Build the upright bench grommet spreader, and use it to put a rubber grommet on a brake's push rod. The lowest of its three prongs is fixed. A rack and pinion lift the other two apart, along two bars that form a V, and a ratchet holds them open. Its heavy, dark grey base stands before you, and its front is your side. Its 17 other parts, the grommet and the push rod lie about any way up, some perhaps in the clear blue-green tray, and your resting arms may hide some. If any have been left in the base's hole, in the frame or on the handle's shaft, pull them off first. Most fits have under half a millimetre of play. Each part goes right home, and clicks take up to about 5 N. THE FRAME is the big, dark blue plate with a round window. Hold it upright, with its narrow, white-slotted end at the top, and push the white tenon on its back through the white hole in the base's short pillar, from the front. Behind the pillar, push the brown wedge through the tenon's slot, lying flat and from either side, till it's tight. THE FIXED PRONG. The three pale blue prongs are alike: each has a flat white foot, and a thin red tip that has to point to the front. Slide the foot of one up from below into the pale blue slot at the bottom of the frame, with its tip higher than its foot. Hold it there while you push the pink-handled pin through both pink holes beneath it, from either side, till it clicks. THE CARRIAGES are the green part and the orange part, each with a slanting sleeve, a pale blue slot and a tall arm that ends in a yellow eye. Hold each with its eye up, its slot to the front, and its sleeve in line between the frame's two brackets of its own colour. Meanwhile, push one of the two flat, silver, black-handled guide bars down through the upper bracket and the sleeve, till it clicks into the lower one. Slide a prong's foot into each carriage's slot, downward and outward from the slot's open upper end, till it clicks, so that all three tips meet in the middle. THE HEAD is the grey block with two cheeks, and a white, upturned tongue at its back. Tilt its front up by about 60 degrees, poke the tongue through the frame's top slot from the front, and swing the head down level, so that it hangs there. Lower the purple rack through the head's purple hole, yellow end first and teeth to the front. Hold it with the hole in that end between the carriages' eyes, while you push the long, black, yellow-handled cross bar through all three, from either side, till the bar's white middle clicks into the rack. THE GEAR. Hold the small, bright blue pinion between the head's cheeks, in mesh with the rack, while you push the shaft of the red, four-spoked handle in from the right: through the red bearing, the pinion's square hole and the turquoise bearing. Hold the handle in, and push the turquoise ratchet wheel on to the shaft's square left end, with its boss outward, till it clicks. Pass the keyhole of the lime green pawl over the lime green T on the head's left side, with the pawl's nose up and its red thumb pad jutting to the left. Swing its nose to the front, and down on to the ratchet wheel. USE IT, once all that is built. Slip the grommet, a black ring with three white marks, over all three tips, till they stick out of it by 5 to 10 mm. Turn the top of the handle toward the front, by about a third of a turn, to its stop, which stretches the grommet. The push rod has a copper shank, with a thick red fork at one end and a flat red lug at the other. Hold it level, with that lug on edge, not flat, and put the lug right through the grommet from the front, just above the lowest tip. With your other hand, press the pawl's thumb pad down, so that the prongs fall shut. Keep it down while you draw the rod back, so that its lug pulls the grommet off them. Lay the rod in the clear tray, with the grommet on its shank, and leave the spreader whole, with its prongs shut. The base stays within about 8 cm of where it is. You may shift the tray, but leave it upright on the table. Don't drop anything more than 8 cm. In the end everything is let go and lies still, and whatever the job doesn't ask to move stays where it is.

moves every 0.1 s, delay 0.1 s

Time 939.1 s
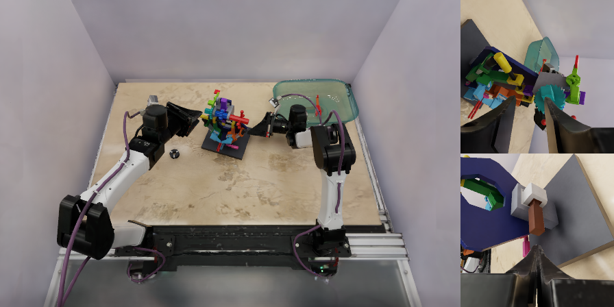C561 R519721398404513526525581552000 L473681387537539584537411525036

R500502501 L481527491479504518519
R500502501 L479527489478504518512
R500502501 L479528486477505518519
R500502501 L477528483475506517511
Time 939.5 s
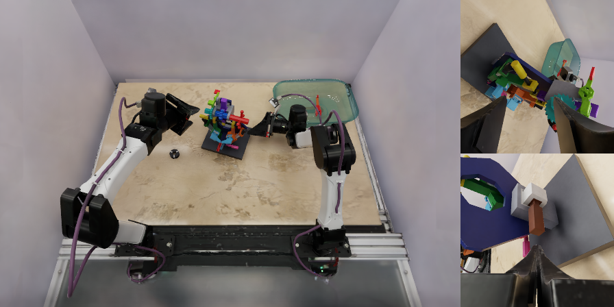C561 R519721398404513526525582552000 L468683389532555577549421536058

R500502501 L476529482474507517512
R500502501 L475529482473507516505
R500502501 L475530481472508515500
L475531481471509515500
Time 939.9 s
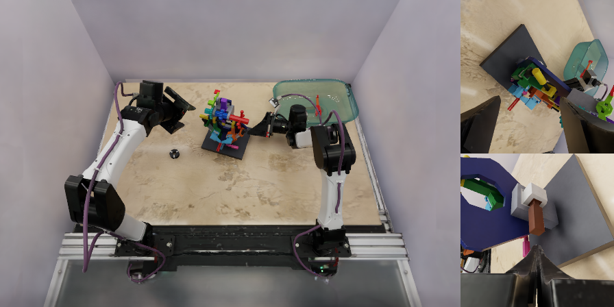C561 R519721398404513526525582552000 L462686390526571565560435547071

L474533481469509514500
L474534481468510513500
L473538480466511512500
L472541479465511510500
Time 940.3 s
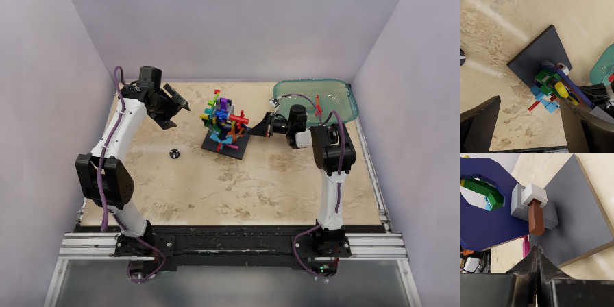C561 R519722398404513526525581552000 L456692394520586547569454556071

L472543477465511508500
L473543475465511507500
L474543470465511505500
L476542468466511503500
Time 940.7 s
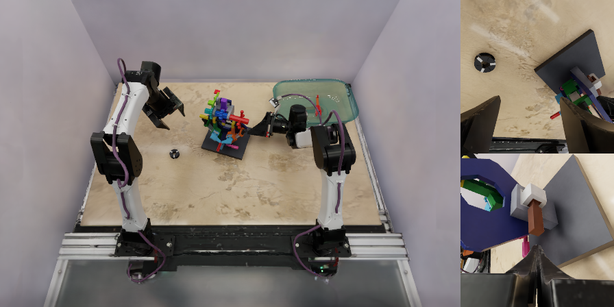C561 R519722399405513527526581552000 L448704397515596522576474560071

L483529465472509502500
L487524462474507500500
L490518461476506499500
L491516463478506499500
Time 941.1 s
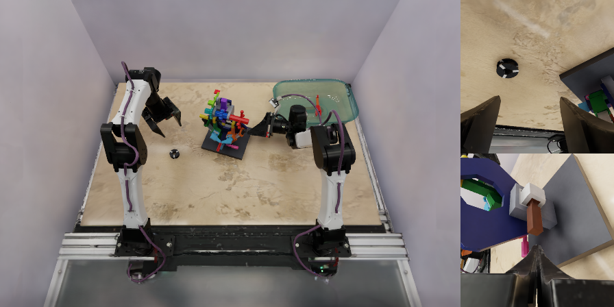C561 R519722399405513527526582552000 L443715394513599501580489559071

L492516466479505499500
L494514467482504499500
L497510470485503499500
L498507472488502499500
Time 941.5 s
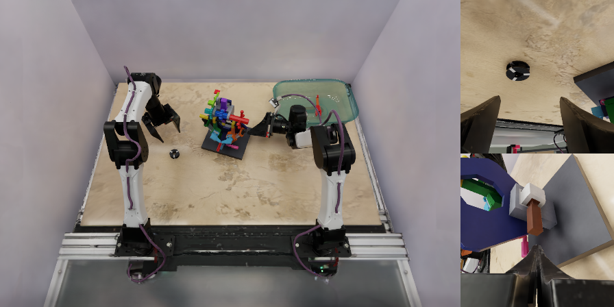C561 R519722399405513527526581552000 L441721391513599491582494558071

L499508471487502499500
L499510472488502499500
L499508474489502499500
L499509474489501499500
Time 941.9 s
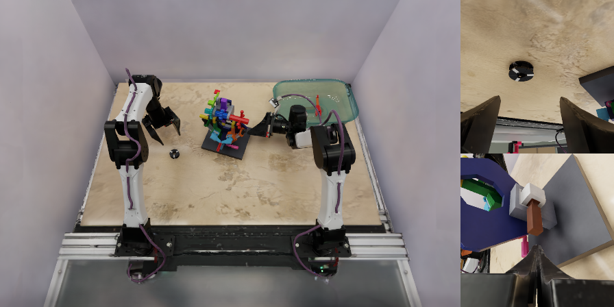C561 R519722399405513527526581552000 L441723389513598487582496557071

L499506475490501499500
L499503477490501499500
L499500478491501499500
L499498478491501499500
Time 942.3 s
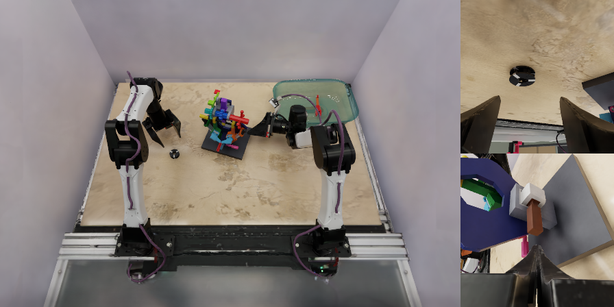C561 R519722399405513527526581552000 L441726388513598486582497557071

L499498478491501499500
L499498478491501499500
L499497479491501499500
L499495482493501499500
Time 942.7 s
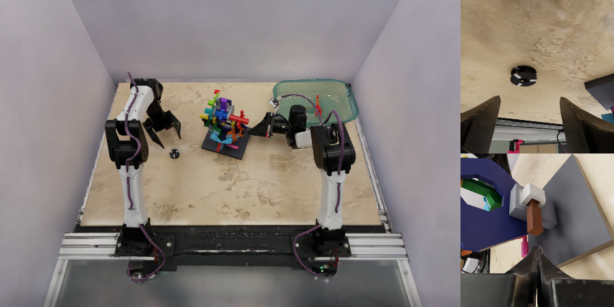C561 R519722399405513527526581552000 L441727387514598484582498557071

L499494487495501500500
L500495492
L500495497
L500496500
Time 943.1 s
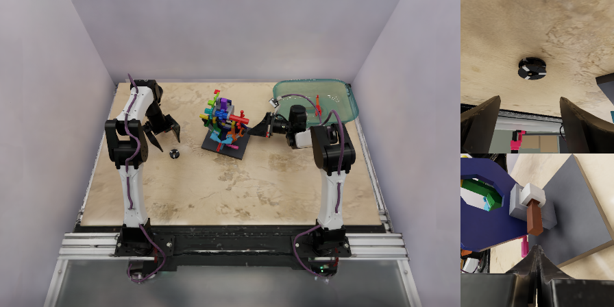C561 R519722399405513527526581552000 L441726383514596477583501556071

L500497502
L501497503
L500497503
L500497503
L500497503
L500497503
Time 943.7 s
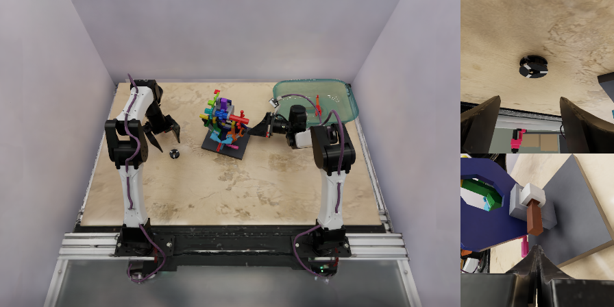C561 R519722399405513527526581552000 L441726382514596477583502556071

L500498503
L500499503
L500500502
L500500502
L500500502
L500500502
L500500502
L500500502
L500500502
L500500502
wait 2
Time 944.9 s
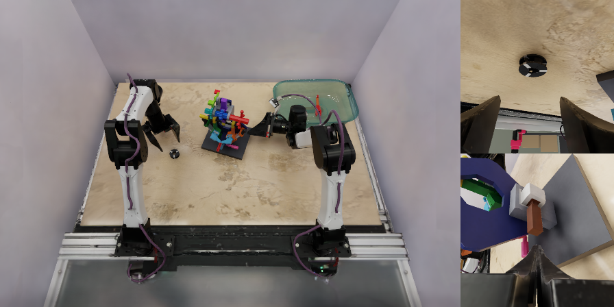C561 R519722399405513527526581552000 L441725383514596478583501556071

hold
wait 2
L501507499
L502514498
L503522496500499499492
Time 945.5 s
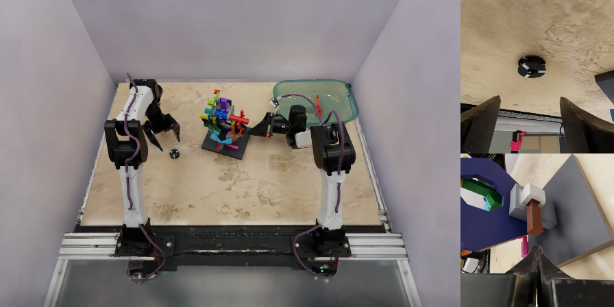C561 R519722399405513527526581552000 L441726384514597479583500556071

L503527493498499500492
L503527492498499500493
L503520496
L504518495
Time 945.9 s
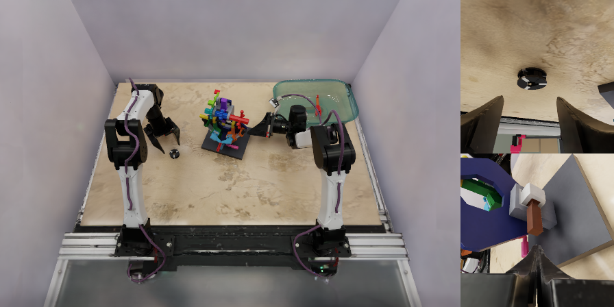C561 R519722399405513527526581552000 L441731383514597480583500556063

L504516495
L505517492
L505516491
L505514492
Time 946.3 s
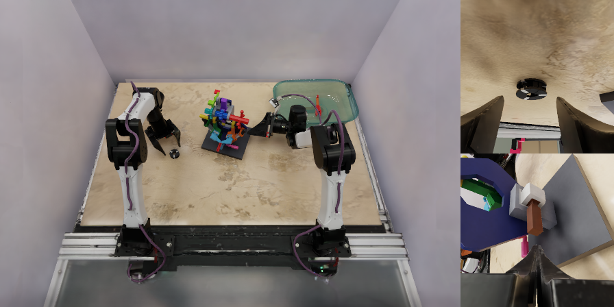C561 R519722399405513527526581552000 L441735383514597480583499556063

L506513492
L506513491
L506512491497500500500
L506509491497500500500
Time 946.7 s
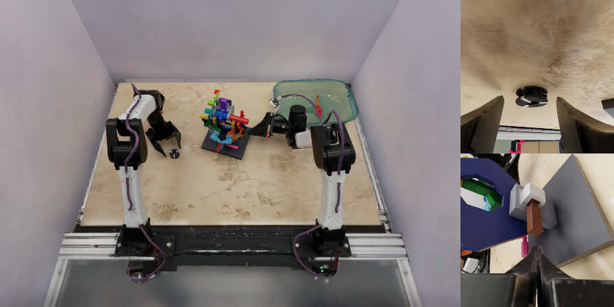C561 R519722399405513527526581552000 L441737382514597481582499557063

L506506492
L506506492497500500500
L506506491496500500500
L505506491496500500500
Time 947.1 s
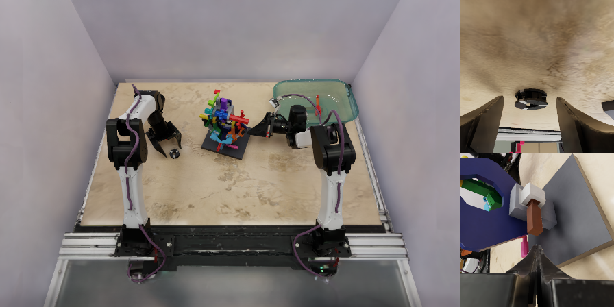C561 R519722399405513527526581552000 L441738383514597481582499557063

L505505491497500500500
L503504494
L501502497
hold
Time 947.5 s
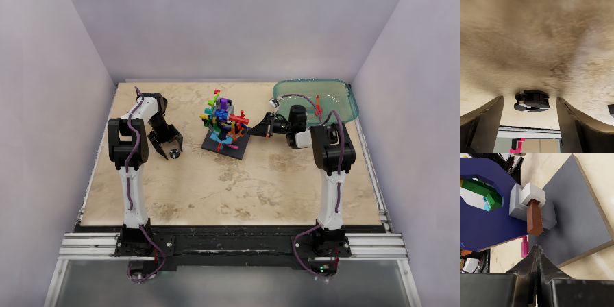C561 R519722399405513527526581552000 L442739380514597478583501556063

L500499502
hold
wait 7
L500499501500500500460
L499499501500500500460
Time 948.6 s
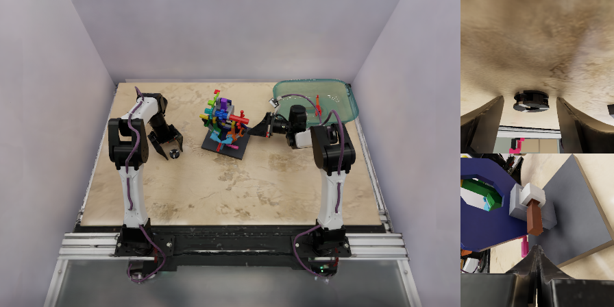C561 R519722399405513527526581552000 L442739380514597478582501557058

L499499501500500500460
L499499501500500500462
L499499501500500500462
L499499500500500500462
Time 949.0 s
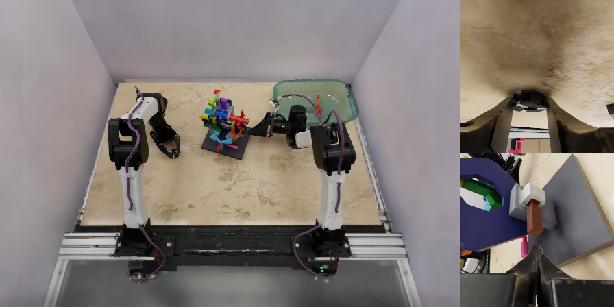C561 R519722399405513527526581552000 L442739381514597479582501557039

L500494499
L499489498
L499484498
L500480497
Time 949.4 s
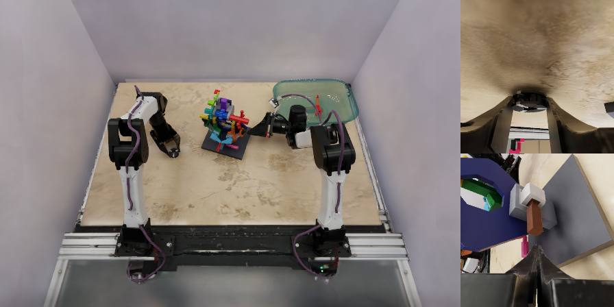C561 R519722399405513527526581552000 L442738381514597479582500557039

L499484496
L499489495
L499494494
L500497494
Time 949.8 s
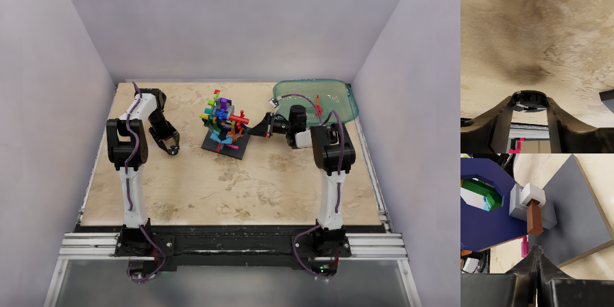C561 R519722399405513527526581552000 L442734382514597480582500557039

L500498496
L499498497
L500499498
hold
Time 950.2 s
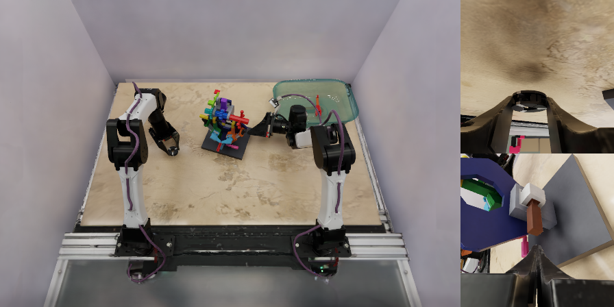C561 R519722399405513527526581552000 L442734381514597479582501557039

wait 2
L503490500502501500490
L506480500504502501490
L516475499511506502490
L526473498517510504490
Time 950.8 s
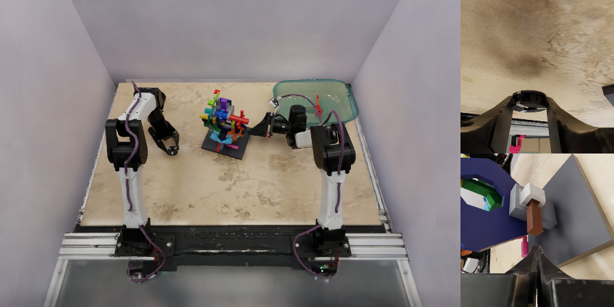C561 R519722399405513527526581552000 L443731380514597480583500556039

L534479495521512505490
L536487495523513505490
L532496498524511505490
L529501502526510504490
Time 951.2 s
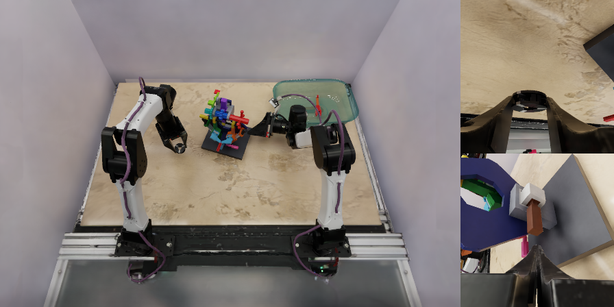C561 R519722399405513527526581552000 L454720376511599497589491544039

L524504506525508503490
L522504508524507502490
L520504511522505502490
L518506511520504502490
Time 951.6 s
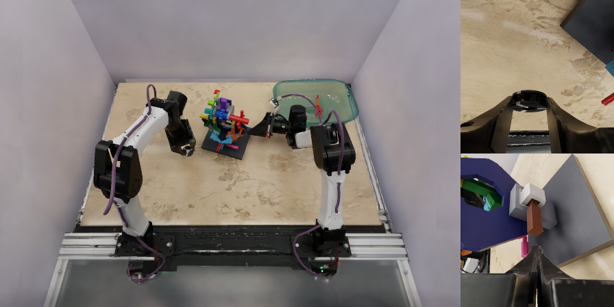C561 R519722399405513527526581552000 L461717372512598516594484531039

L517506510518503501490
L515506510516502501490
L513506510515502500490
L512506511515502500490
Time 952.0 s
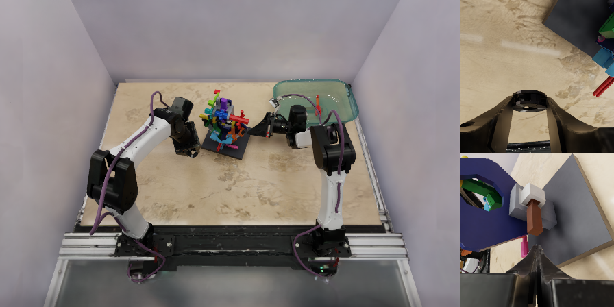C561 R519722399405513527526581552000 L466716371513595529595480524039

L512506509514502500490
L512506509514502500490
L512505509514501500490
L512505509514501500490
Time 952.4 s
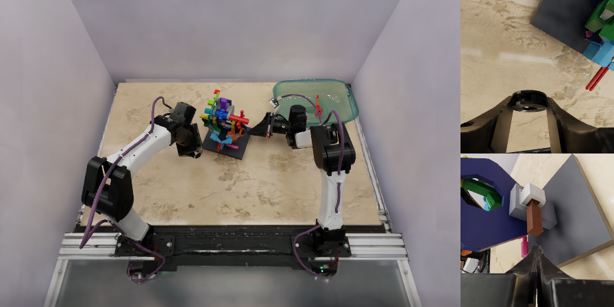C561 R519722399405513527526581552000 L469716370516592537595476518039

L512505509514501499490
L512505510513501499490
L511505510513500499490
L511505511513500499490
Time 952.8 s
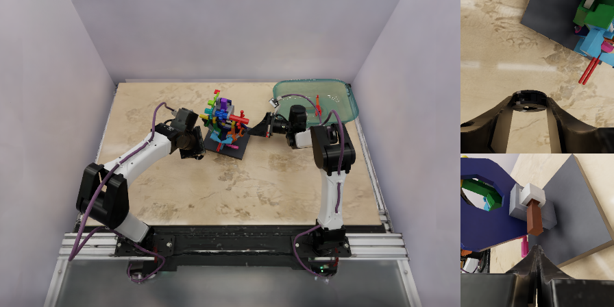C561 R519722399405513527526581552000 L472716368518588544596474513039

L510505510512500499490
L510504510512500499490
L509504510512500499490
L509504510511500499490
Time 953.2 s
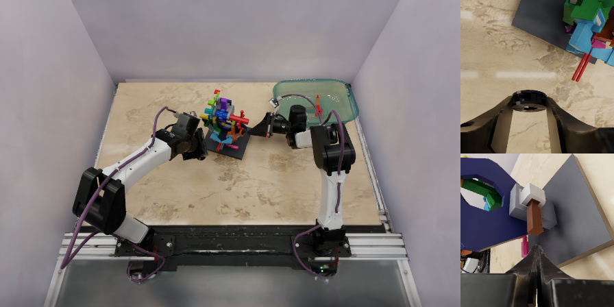C561 R519722399405513527526581552000 L474715368521584550595472509039

L510504509512500498490
L511504509512500498490
L511504508513500498490
L512503509513500497490
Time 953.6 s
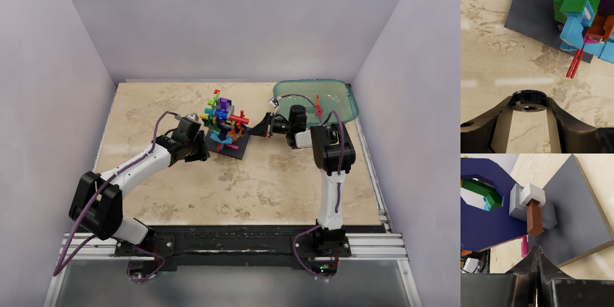C561 R519722399405513527526581552000 L476716367523581554595470505039

L512502510514500497490
L512501510515500497490
L513501509516500496490
L515500508517500495490
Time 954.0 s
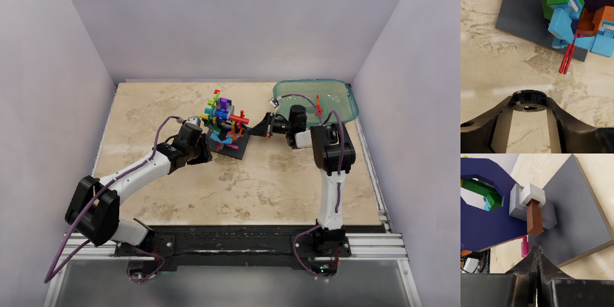C561 R519722399405513527526581552000 L479716366526576560594467500039

L515499509518500494490
L515497509519500494490
L515495509520499493490
L515494509520499493490
